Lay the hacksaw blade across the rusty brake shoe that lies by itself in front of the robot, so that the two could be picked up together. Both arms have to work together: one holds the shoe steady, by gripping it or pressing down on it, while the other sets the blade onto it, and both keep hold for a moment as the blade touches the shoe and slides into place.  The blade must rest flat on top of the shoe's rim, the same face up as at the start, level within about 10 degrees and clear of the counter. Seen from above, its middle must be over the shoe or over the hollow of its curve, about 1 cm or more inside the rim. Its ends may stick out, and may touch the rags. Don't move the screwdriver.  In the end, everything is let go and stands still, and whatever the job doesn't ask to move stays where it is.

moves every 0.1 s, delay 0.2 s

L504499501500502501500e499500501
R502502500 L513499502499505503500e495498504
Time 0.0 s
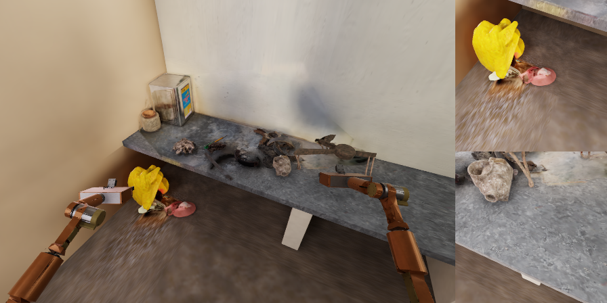C539 R615665414502560580600501497084e615642273 L389675404502559581600498499084e383645262 E500541

R502502500 L530496505499511505500e492497510
R502501500 L545494505498517508500e489495516
R502501500 L558495503498522511500e486493521
L568496498498527514500e484491525
L572502489497531517500e483488528
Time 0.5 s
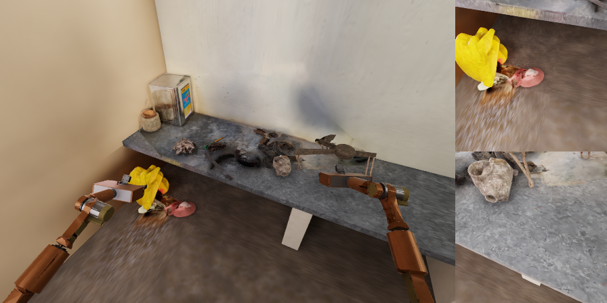C539 R615665414502560580600501497084e615642273 L407672406514560579597507478084e380643267 E500541

L572509479496533519500e482486530
L567518467496535520500e482484531
L558526457495537522500e481482531
L544536448494537524500e482481531
L528543441494537525500e483480529
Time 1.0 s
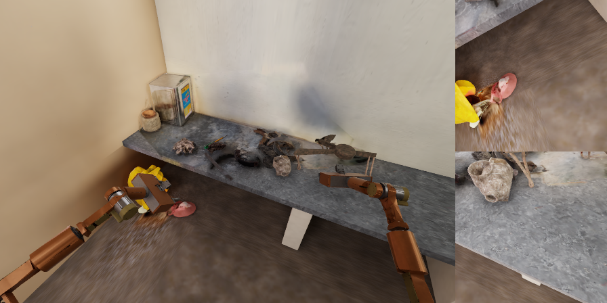C539 R615665414502560580600501497084e615642273 L447675395536572559559532426084e372636283 E500541

L511548436492536525500e484479527
L493550436491534524500e485479525
L478548438491532523500e486480522
L467544441490529522500e487481519
L460538448490525520500e489483517
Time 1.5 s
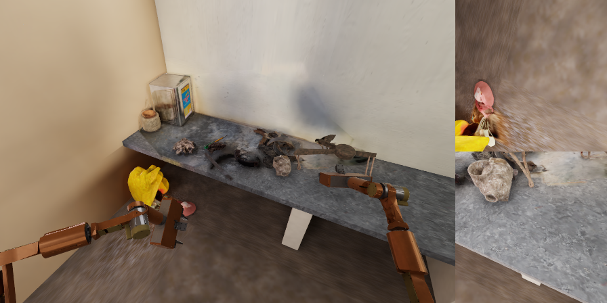C539 R615665414502560580600501497084e615642273 L457698362529592525482531407084e365626298 E500541

L458532456491520517500e490485513
L460525464492516514500e491488510
L467517474493511510500e493491506
L478509486496506506500e495495503
L489504495499502503500e497498500
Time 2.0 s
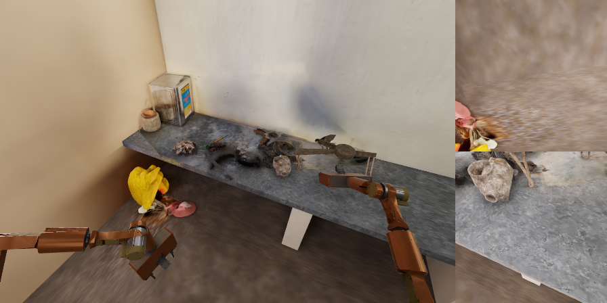C539 R615665414502560580600501497084e615642273 L440715338505600503440505420084e361618306 E500541

L494502498
L496502499
L496502499
L495502499
L495502499
L497501499
hold
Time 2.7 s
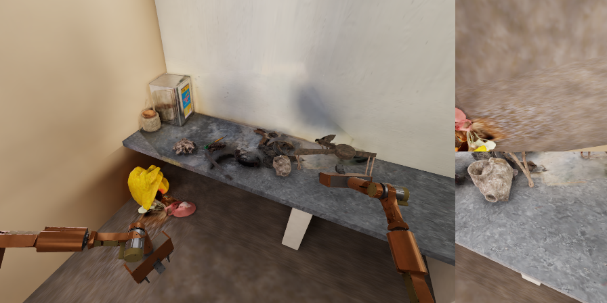C539 R615665414502560580600501497084e615642273 L436716335502600501437502423084e360617307 E500541

hold
R491501499499498500500e499500500
R468503496498494500500e497501500
R437505490497488500500e494501500
R410508480495483500500e491502499
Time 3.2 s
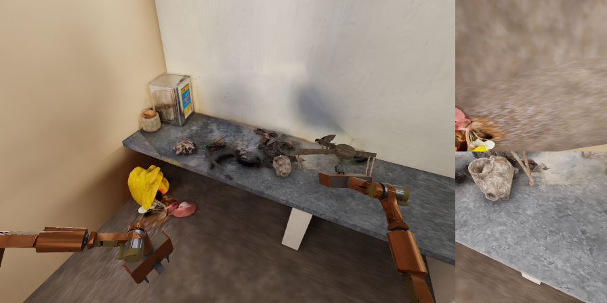C539 R612666413501561579600501499084e615642273 L436716335501600501437501423084e360617307 E500541

R391511467494479499500e489502499
R380514453493475498500e488502499
R377517437491473496500e488502500
R381518423491472495500e488502501
R391519412491472494500e489502500
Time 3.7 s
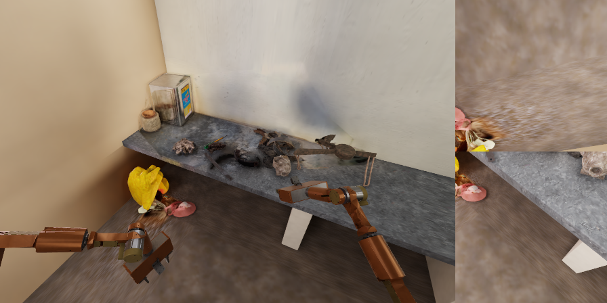C539 R559673397475570567594501535084e610643272 L436716335501600501437501423084e360617307 E500541

R408521406492473493500e490501500
R426521406493474493500e492501500
R444520412493477493500e493501500
R461517424495481493500e494500501
R475513443497486494500e496500501
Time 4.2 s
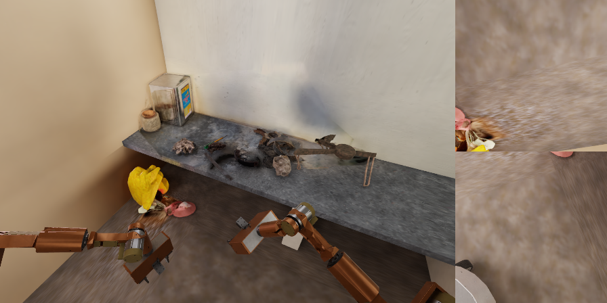C539 R509684350457582537566500575084e605643272 L436716335501600501437501423084e360617307 E500541

R487508467498492497500e497500501
R496502488499497499500e499500500
R499500498
hold
hold
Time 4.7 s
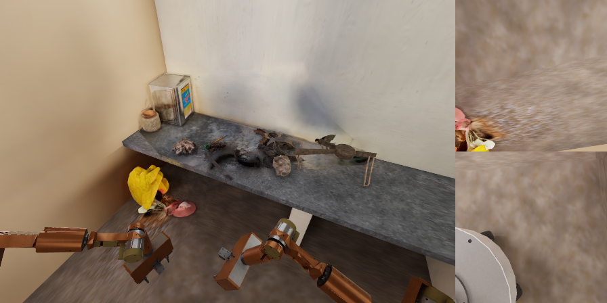C539 R498688329457587525551501586084e603644273 L436716335501600501437501423084e360617308 E500541

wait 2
B505501499
B510501497
B515502496
B519502497
B520503496
B520503496
B520504495
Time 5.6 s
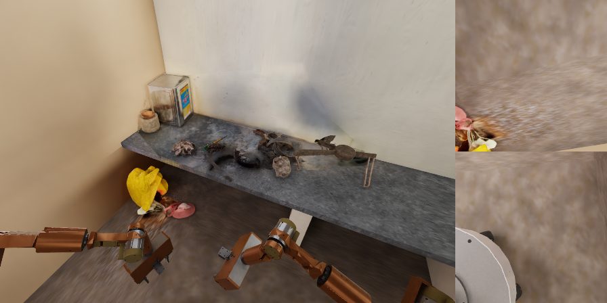C539 R498688329457587525551501586084e603644273 L436716335501600501437501423084e360617307 E500541

B519504495
B519504495
B519503495
B519503496
B520503496
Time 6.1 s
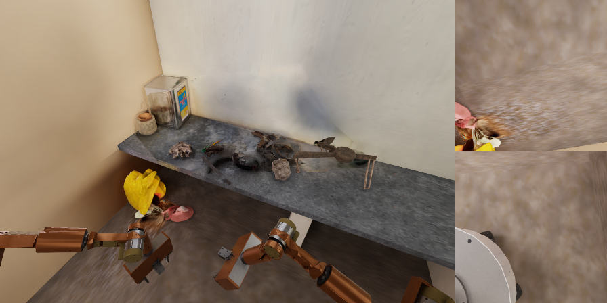C539 R498688329457587525551501586084e603644273 L436716335501600501437501423084e360617307 E500541

B520504495
B520504495
B520504495
B519503495
B519503496
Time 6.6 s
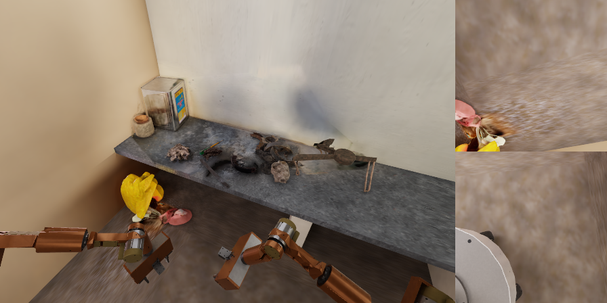C539 R498688329457587525551501586084e603644273 L436716335501600501437501423084e360617307 E500541

B519503496
B519504496
B520504495
B520504495
B520504495
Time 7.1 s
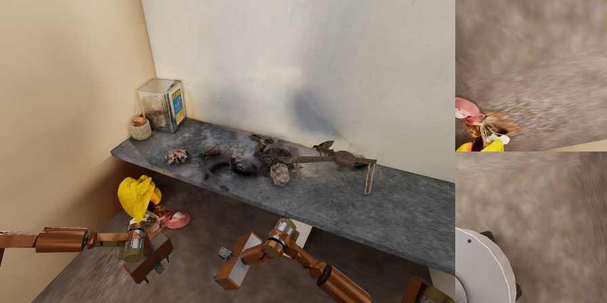C539 R498688329457587525551501586084e603644273 L436716335501600501437501423084e360617307 E500541

B520503495
B519503495
B519503496
B519504496
B520504495
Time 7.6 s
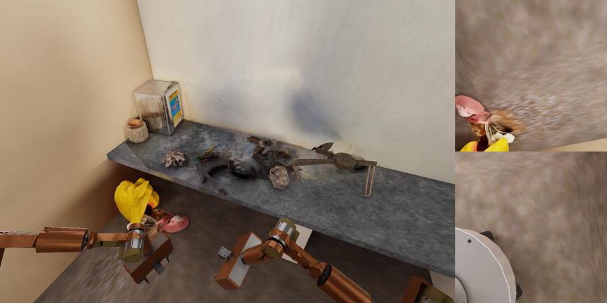C539 R498688329457587525551501586084e603644273 L436716335501600501437501423084e360617307 E500541

B520504495
B520504495
B520504495
B519503496
B519503496
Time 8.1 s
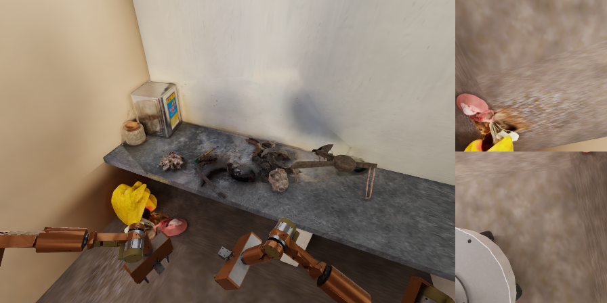C539 R498688329457587525551501586084e603644273 L436716335501600501437501423084e360617307 E500541

B519503495
B519504495
B520504495
B520504495
B520504496
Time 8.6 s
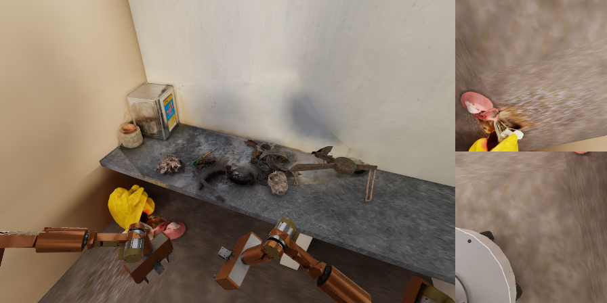C539 R498688329457587525551501586084e603644273 L436716335501600501437501423084e360617307 E500541

B520503496
B519503495
B519503495
B519504495
B519504495
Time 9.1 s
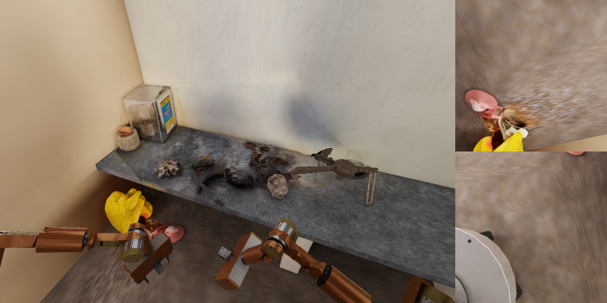C539 R498688329457587525551501586084e603644273 L436716335501600501437501423084e360617307 E500541

B520504496
B520504496
B520504495
B519504495
B519503495
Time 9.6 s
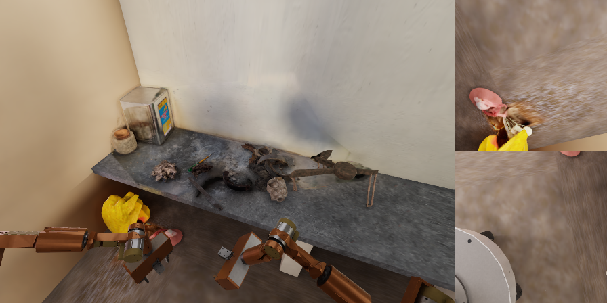C539 R498688329457587525551501586084e603644273 L436716335501600501437501423084e360617307 E500541

B519503495
B519503495
B520503495
B520504496
B520504496
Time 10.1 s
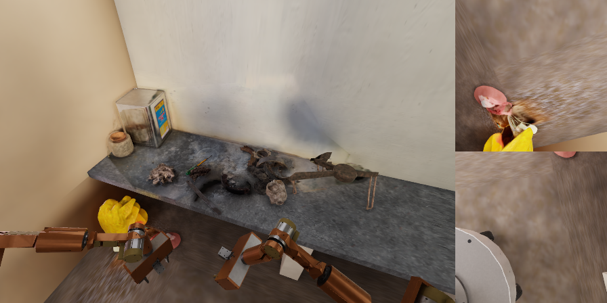C539 R498688329457587525551501586084e603644273 L436716335501600501437501423084e360617307 E500541

B520504496
B519504495
B519503495
B519503495
B519503495
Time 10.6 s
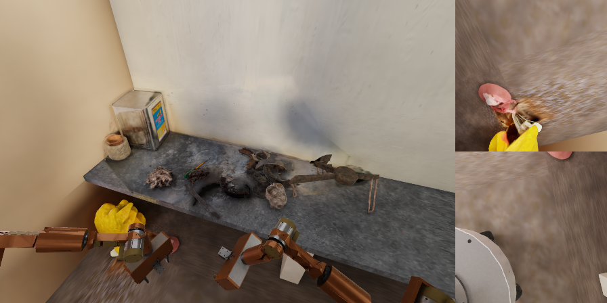C539 R498688329457587525551501586084e603644273 L436716335501600501437501423084e360617307 E500541

B519503495
B520503496
B520503496
B520503495
B520503495
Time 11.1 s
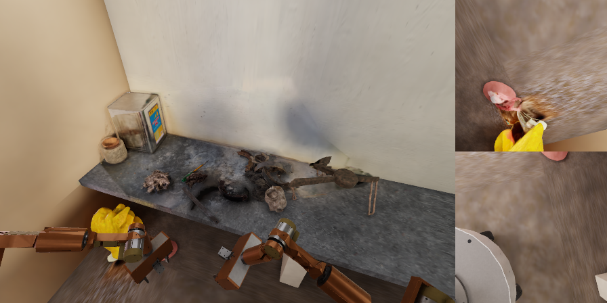C539 R498688329457587525551501586084e603644273 L436716335501600501437501423084e360617307 E500541

B519503495
B519503496
B519503495
B519503495
B519503495
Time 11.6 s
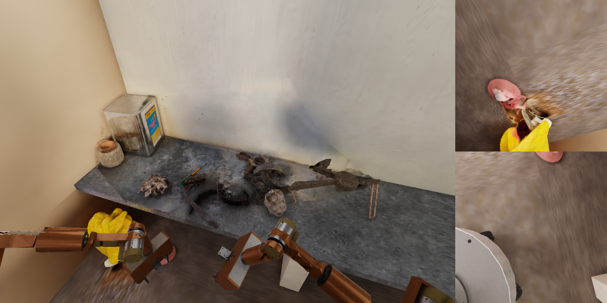C539 R498688329457587525551501586084e603644273 L436716335501600501437501423084e360617307 E500541

B520503495
B520503496
B520503496
B520503495
B519503495
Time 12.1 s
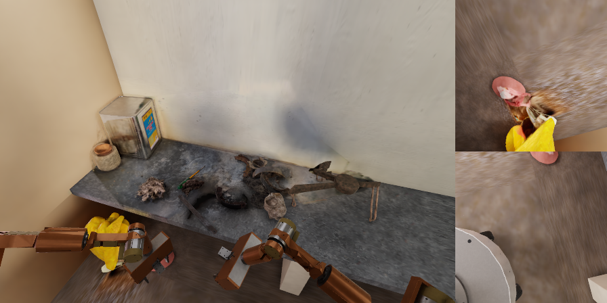C539 R498688329457587525551501586084e603644273 L436716335501600501437501423084e360617307 E500541

B519503495
B519502495
B519502495
B520502496
B520502496
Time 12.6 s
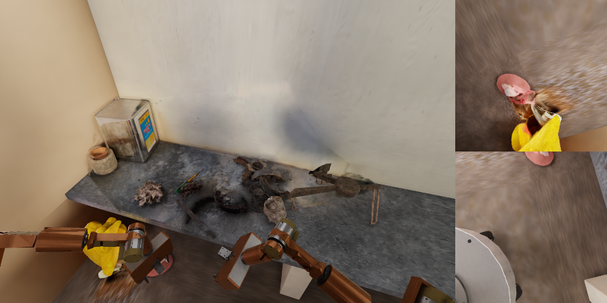C539 R498688329457587525551501586084e603644273 L436716335501600501437501423084e360617307 E500541

B520502496
B520502495
B520502495
B520501495
B520501495
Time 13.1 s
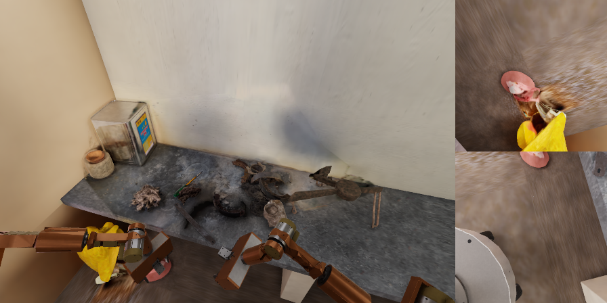C539 R498688329457587525551501586084e603644273 L436716335501600501437501423084e360617307 E500541

B520501496
B519501496
B519501495
B519501495
B520501495
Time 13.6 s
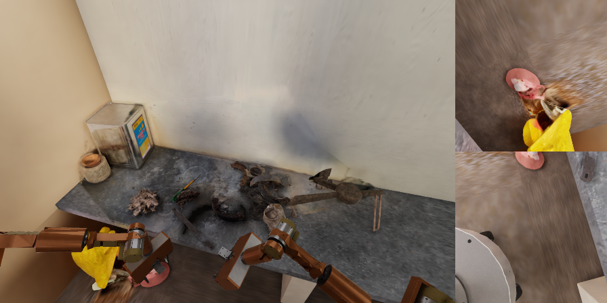C539 R498688329457587525551501586084e603644273 L436716335501600501437501423084e360617307 E500541

B520501495
B520501496
B520501496
B520501495
B520501495
